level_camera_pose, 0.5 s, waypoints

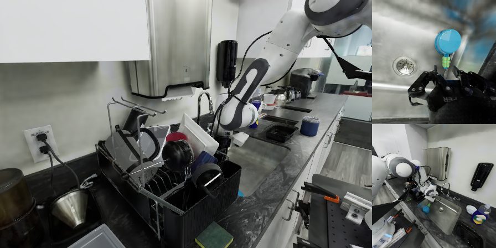R 152 486 702, -5 99 -14, -49 -15 -86, 53. Camera 464, 0 35 94, 100 0 0
R538621425495599486451485414053

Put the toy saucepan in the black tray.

R531630422488597479450476417053
